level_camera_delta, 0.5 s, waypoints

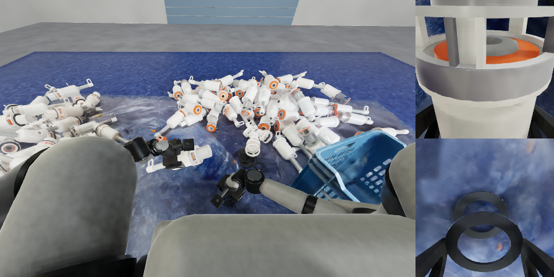R 99 700 316, -2 100 1, -73 -2 69, 63. L -109 555 412, 44 86 25, 11 22 -97, 71. Base. Camera 761, 0 72 69, 100 0 0

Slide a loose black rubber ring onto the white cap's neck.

R504472505501500499487 L500500500500500500459 B500500500
